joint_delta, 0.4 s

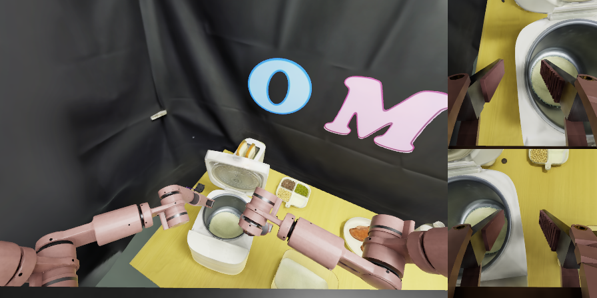R joints -63 109 52 -63 -22 83 85, 432 -128 211, 46 -20 -86, -43 -90 -2, 48. L joints -109 -111 134 -59 18 56 -45, 531 80 197, 45 -21 -87, -42 -91 0, 49. Torso joints 371. Base. Camera 60 -1 975, 70 0 -71, 1 -100 0

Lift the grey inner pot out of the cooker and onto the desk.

R500500500500500500499502 L500501502500499500499501 B500500495
